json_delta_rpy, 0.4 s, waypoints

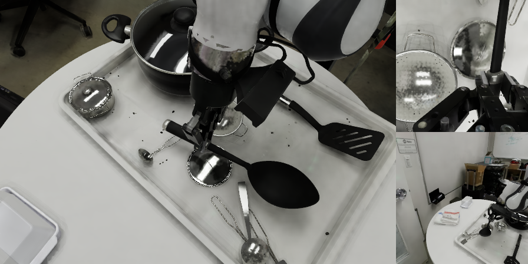R 661 8 73, 29 14 -95, 92 22 32, 22. Camera 809 165 536, -30 -34 -89, -74 67 -1

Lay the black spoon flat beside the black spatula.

{"arm": {"position": {"x": -159.6, "y": 27.9, "z": 20.1}, "rotation": {"roll": -3.3, "pitch": -0.2, "yaw": -11.6}, "grip": 0.00}}
